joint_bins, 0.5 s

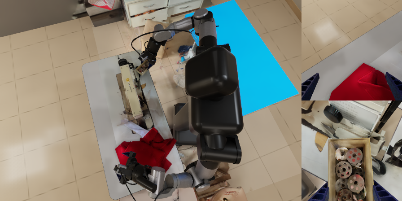R joints 5 -76 5 -102 82 -51 39, 339 -365 96, 37 44 -82, 76 -65 0, 61. L joints -2 30 24 -125 47 74 102, 437 330 202, 78 -20 -59, -26 -97 -2, 103. Camera 260 203 1123, 2 -27 -96, -100 -5 0

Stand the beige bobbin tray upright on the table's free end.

127 129 125 142 127 130 132 51 128 128 128 128 128 128 128 255
